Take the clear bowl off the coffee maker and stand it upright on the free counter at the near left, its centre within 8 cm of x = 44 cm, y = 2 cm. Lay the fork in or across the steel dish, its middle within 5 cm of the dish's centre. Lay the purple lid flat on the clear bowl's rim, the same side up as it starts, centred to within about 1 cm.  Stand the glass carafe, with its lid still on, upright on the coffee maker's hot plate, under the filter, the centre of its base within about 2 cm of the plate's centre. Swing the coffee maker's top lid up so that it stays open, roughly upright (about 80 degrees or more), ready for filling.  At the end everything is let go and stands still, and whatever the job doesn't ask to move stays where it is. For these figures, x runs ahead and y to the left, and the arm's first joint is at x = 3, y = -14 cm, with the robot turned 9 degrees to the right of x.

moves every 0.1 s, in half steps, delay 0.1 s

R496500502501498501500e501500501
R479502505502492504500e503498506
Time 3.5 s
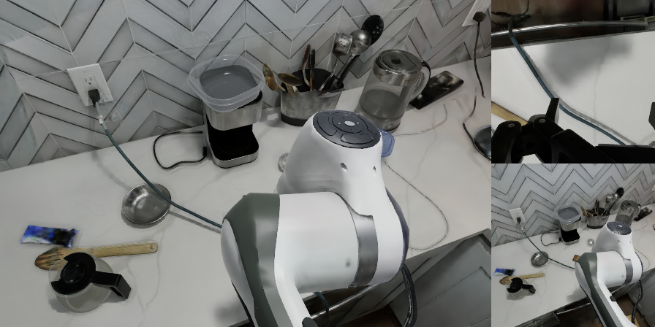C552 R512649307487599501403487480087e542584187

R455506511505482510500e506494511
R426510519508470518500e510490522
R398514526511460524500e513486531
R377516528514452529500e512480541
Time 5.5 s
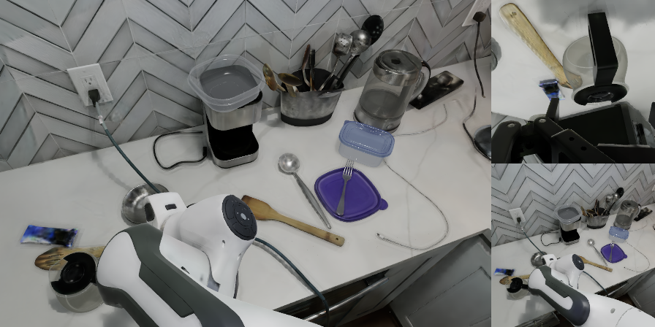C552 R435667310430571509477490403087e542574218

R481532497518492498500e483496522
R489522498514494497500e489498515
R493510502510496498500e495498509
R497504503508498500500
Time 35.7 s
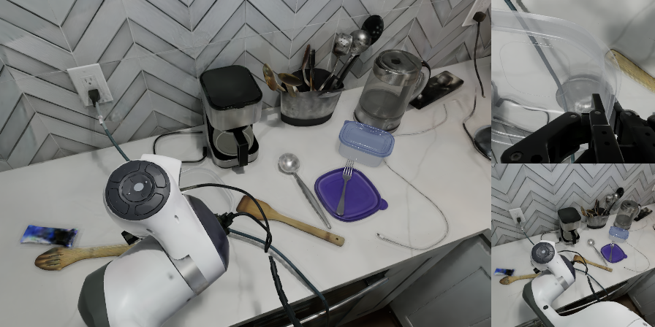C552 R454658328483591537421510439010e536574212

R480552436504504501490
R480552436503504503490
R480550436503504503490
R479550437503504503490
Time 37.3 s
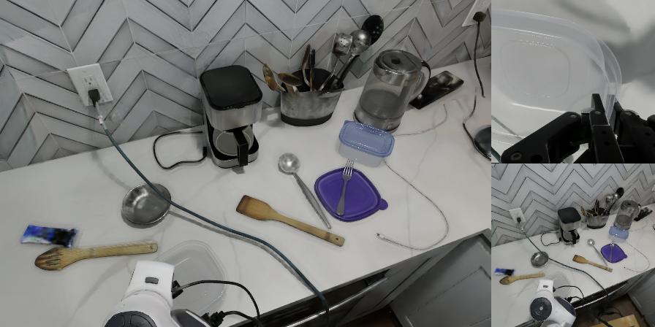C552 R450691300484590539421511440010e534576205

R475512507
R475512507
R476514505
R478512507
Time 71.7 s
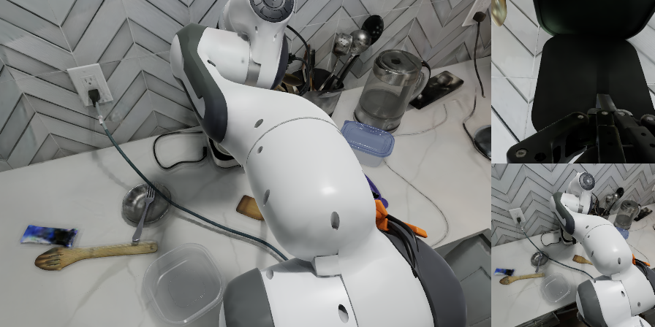C552 R484613430473563573406500465000e520585268

R493508567
R497510551
R508512518496502499514
R516512488493502499500
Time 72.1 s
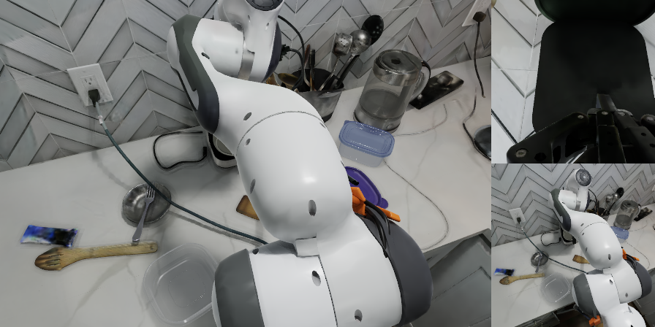C552 R482612437474564573406501466001e518589274

R528512455490500499507
R536512428487498496500
R541514405484496496500
R543514390483496495508
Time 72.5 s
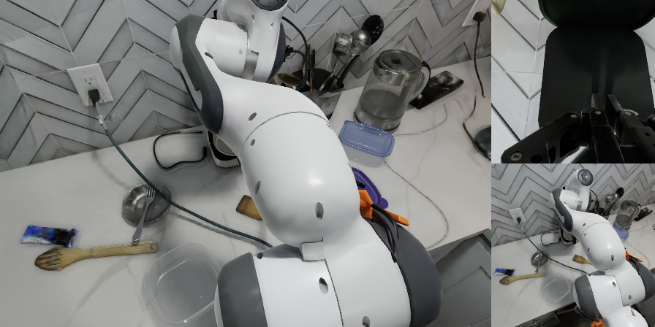C552 R485612433474565572406500466010e519587271

R543518382484494494508
R539520384484494494505
R528524410487496494500
R526524421487496494507
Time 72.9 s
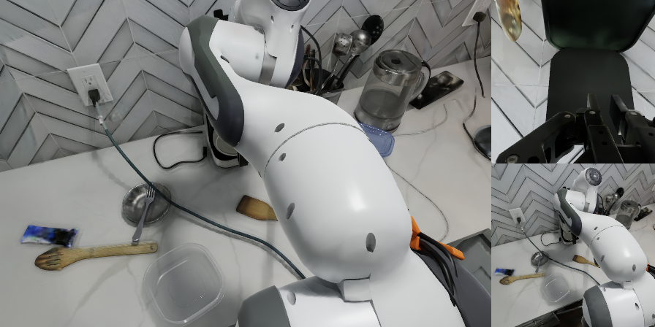C552 R490611420473568568407499463018e524580260

R524524432490498493507
R523524439490498493505
R523520445490498493500
R519518452491498495500
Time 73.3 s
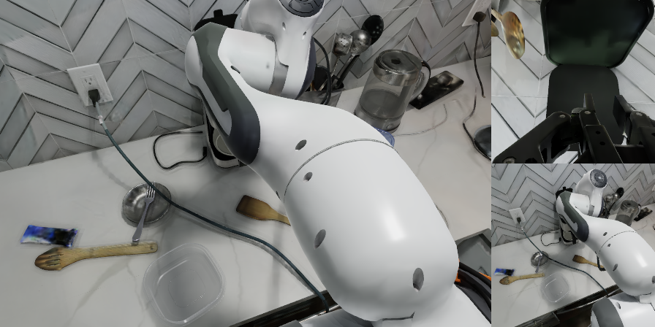C552 R492612411473571565408499462025e527577252

R518514460491498495500
R515514465493500496500
R516514471494500495500
R514514472494500495500
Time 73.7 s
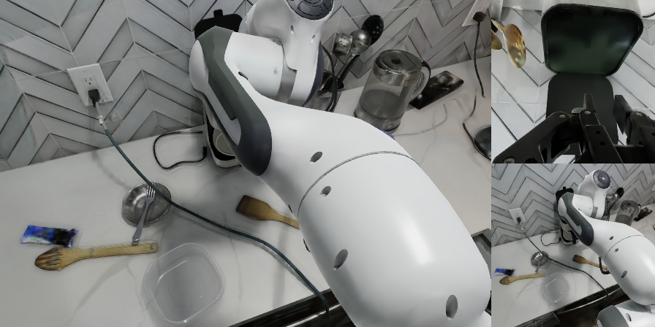C552 R494612406472572564408499461025e529575248

R513514474494500495500
R512514478494500495500
R509512484494500495500
R508512488496500496500
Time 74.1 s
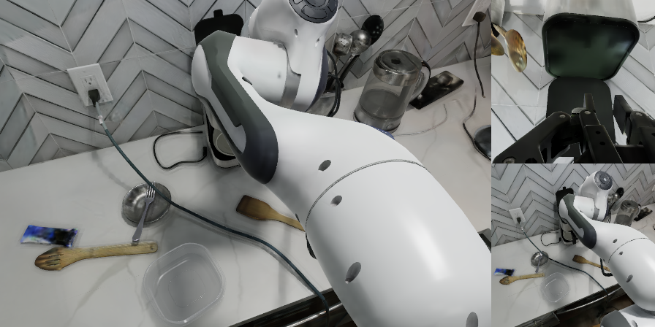C552 R495612403472572563408499461025e531575246

R507512493496500496500
R508512494496502496500
R507512495496502496500
R506508497
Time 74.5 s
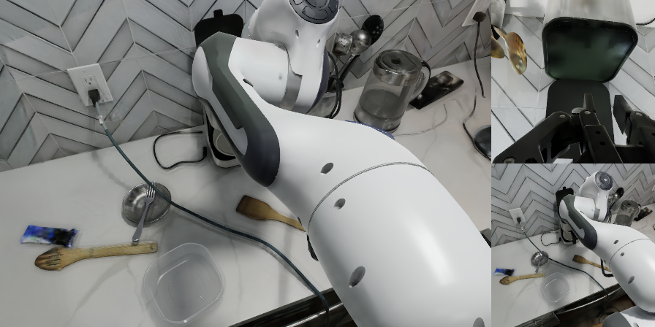C552 R495613402473573563408500460025e531575245

R504504498
hold
hold
hold
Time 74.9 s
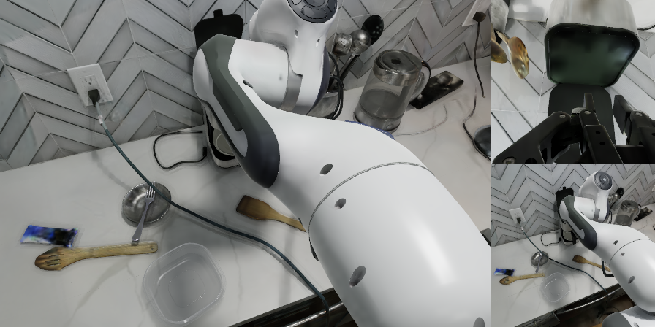C552 R496614402474574562408500461025e531575245

hold
hold
hold
hold
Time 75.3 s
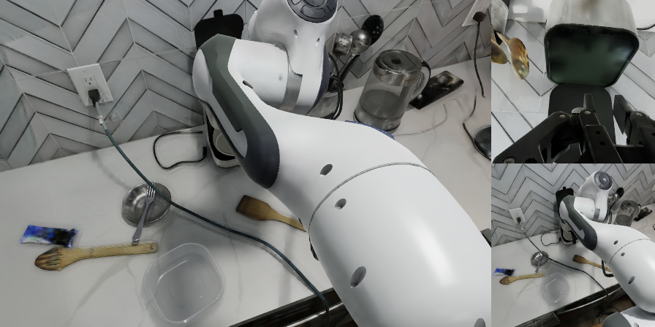C552 R496614402474574562408500461025e531575245

R503502503e500500503
R509508502498496496500e499500504
R520518502498492490500e499502504
R533530503499488483500e500502506
R547542505499482477500e500502508
R563556506499478472500e501502511
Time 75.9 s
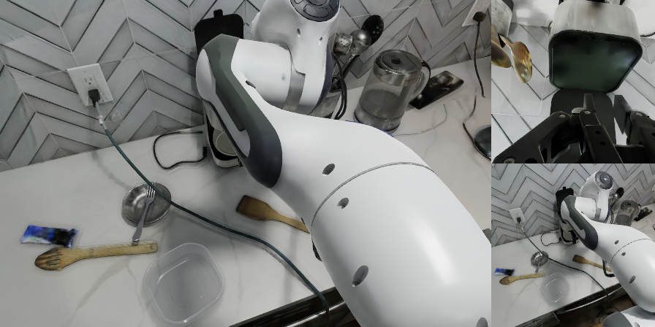C552 R498616401475576560409503459025e531575245

R574570505497474468500e501504514
R584580503495470463500e501504517
R591588501494466459500e499504518
R598592497492462458500e501504520
